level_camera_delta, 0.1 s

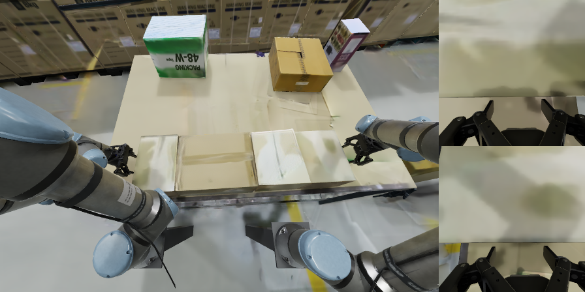R 678 794 327, -33 94 -2, -6 0 100, 88. L -447 804 274, 33 94 2, 5 0 -100, 87. Camera 905, 0 90 44, 100 0 0

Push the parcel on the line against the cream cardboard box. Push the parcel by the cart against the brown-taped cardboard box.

R518428500500500500500 L480428499500500500500
